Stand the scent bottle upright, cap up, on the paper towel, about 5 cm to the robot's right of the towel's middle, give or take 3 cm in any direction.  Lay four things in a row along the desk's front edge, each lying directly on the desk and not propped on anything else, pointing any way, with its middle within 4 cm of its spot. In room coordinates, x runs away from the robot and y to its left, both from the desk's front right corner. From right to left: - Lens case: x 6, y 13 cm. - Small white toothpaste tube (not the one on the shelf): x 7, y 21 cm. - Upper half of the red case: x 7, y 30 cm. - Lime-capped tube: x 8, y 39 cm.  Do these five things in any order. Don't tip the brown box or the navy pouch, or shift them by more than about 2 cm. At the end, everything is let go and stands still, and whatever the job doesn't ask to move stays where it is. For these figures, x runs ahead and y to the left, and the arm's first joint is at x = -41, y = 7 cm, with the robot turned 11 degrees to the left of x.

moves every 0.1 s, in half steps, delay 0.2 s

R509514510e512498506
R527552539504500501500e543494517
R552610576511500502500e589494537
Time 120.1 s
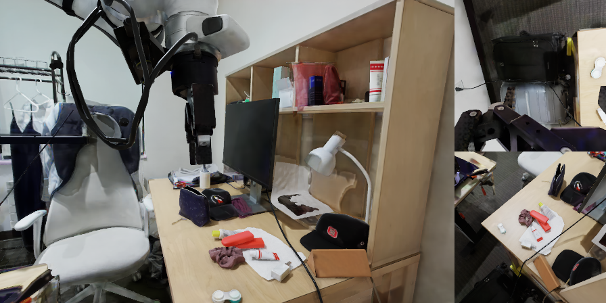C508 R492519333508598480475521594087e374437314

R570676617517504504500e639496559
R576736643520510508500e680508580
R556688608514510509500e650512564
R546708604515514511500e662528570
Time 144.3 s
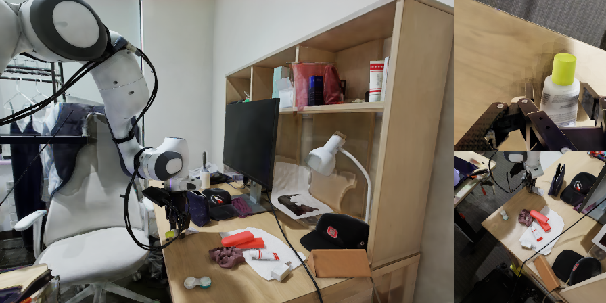C508 R458604437501600500431500573053e418458361

R539400481497506503500
R557412473497508505500
R571430467499510506500
R574458465499510506500
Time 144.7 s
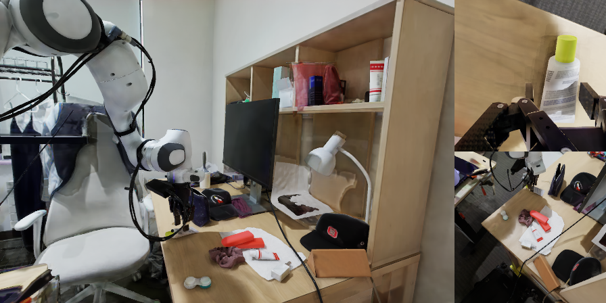C508 R465594437503600500432502573053e417456358

R576478466500512508500
R577490468498512509500
R578496474498512509500
R581502479500510508507
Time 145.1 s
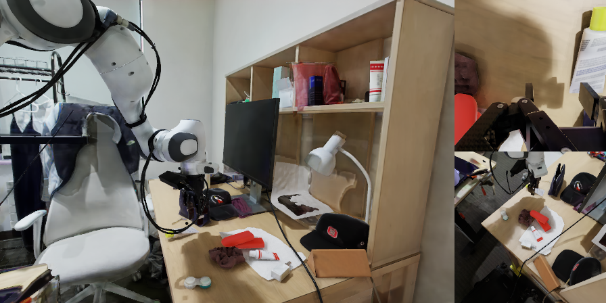C508 R478589432504600500436502576053e419455355

R582504481500510508507
R584504481500510508508
R584502483500512508500
R555500491500508510500
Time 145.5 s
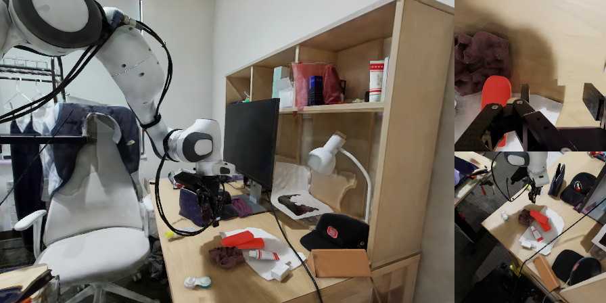C508 R492589428504600499439503579061e424457354

R550500493502508510500
R544500494502508510500
R544500494502508508500
R530500495502506508500
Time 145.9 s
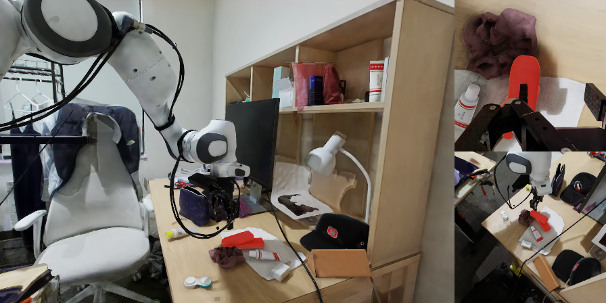C508 R502589426504600499441503581063e428461355

R526500496502506508505
R520500497502506510505
R518498498502504510500
R516496498502504510500
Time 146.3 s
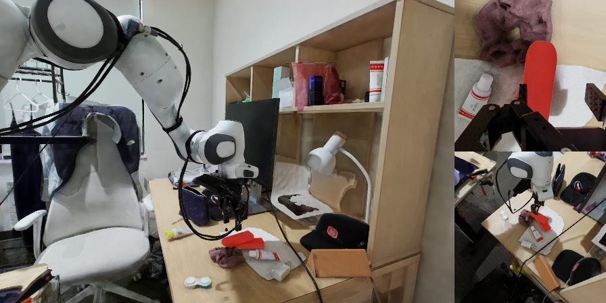C508 R508589424505600499443503582069e431463355

R514496497502504508500
R512498497502504508500
R510498498502504508500
R510498498502504510500
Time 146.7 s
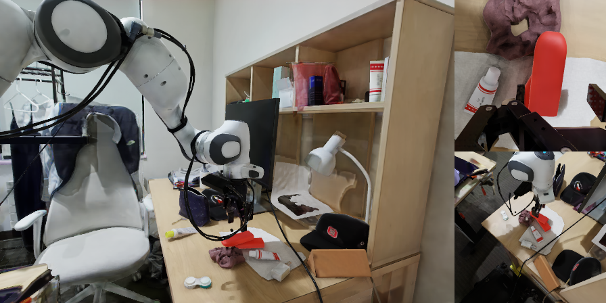C508 R512589424504600499444503583068e433465355

R506498499502504510500
R500498500502504510500
R494498501502504508500
R490496502502504508500
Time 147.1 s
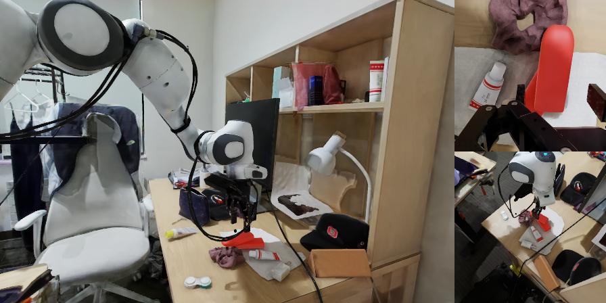C508 R514589423504600499444503583068e434466355

R490496502502504508500
R490496502502504508500
R492496502502502508500
R494498501
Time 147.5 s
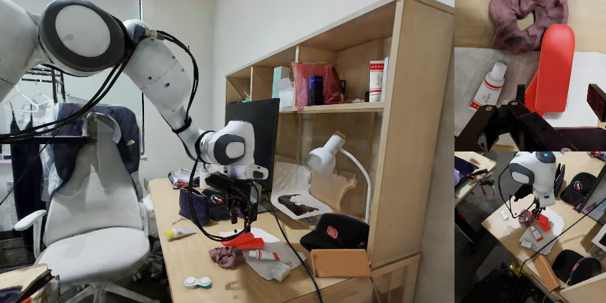C508 R514589423503600499445502584068e434466355

hold
hold
hold
hold
